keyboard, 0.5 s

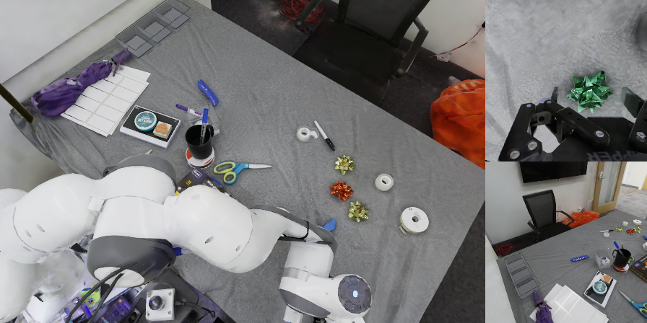R 211 1026 63, -1 100 0, 32 1 95, 88. Camera 1052, 0 89 45, 100 0 0

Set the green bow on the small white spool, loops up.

> d1 f1 s1 x4
